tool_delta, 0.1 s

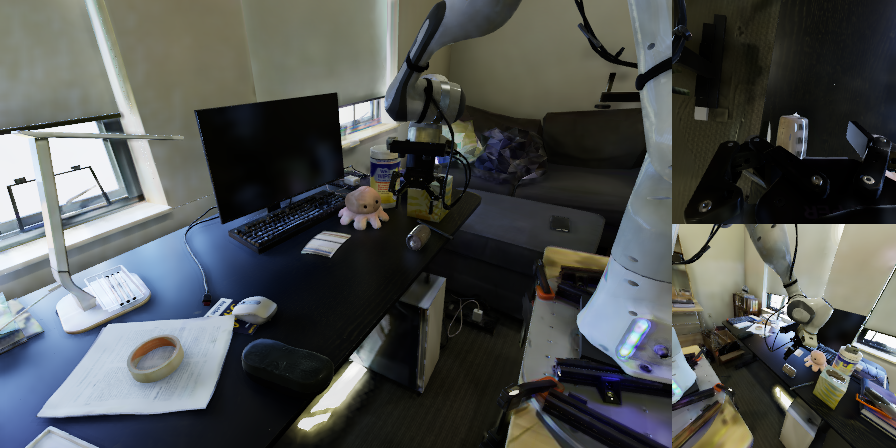R 190 385 848, -16 94 -29, -89 -1 46, 87. Camera 499, -2 44 90, 100 5 0

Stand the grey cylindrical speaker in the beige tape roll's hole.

R459491493498507510499
